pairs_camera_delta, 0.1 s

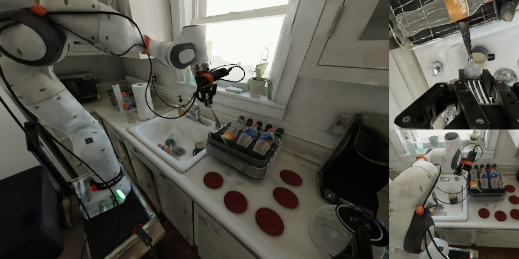R 74 -144 738, 25 72 65, -84 49 -22, 26. Camera 563, 0 -84 -54

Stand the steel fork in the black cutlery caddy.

position x=+39 y=-6 z=-62 rotation rx=+8.5 ry=+10.4 rz=+12.5 grip=-26
